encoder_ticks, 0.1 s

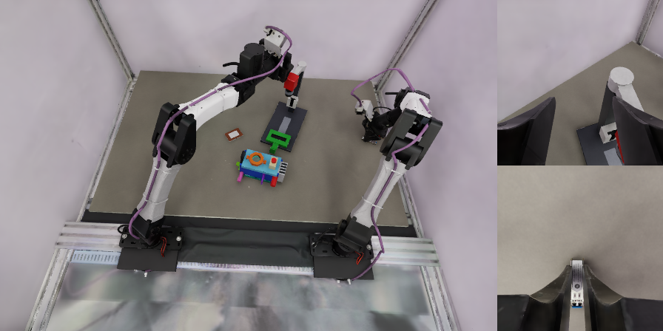R joints -26 138 116 -69 -30 -93, 438 -464 18, 19 46 -87, 91 -41 -2, 12. L joints -35 132 118 11 3 0, 562 -100 266, 78 -62 -6, -62 -78 1, 64. Camera -192 -1 869, 49 1 -87, 4 -100 2
1747,3621,3368,1262,1710,994,12,1649,3554,3387,2177,2086,2048,64

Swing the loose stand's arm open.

1747,3621,3368,1262,1710,994,0,1632,3524,3377,2179,2087,2051,64
